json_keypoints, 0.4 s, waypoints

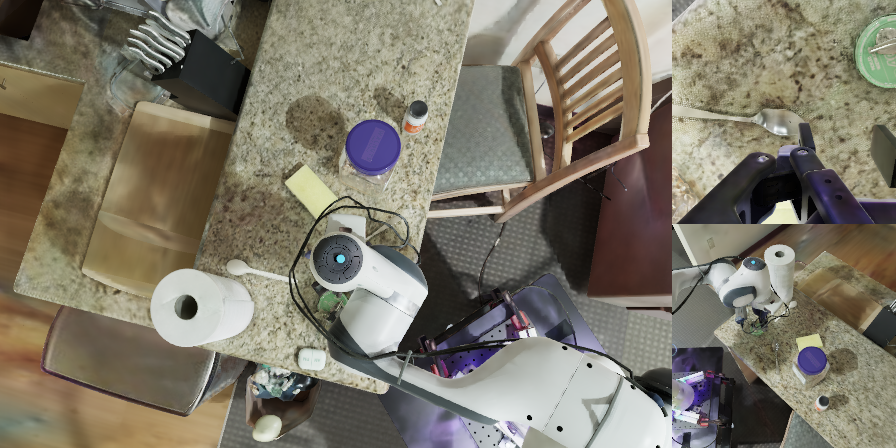R 463 220 142, -1 -6 -100, -9 99 -6, 41. Camera 407 273 1166, 14 -8 -99, -53 -85 0
{"arm": {"points": [463.7, 226.8, 261.5, 465.9, 189.6, 143.5, 460.2, 250.0, 139.9]}}

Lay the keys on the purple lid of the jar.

{"arm": {"points": [394.7, 317.9, 199.5, 399.4, 281.7, 82.2, 392.2, 333.5, 77.7]}}
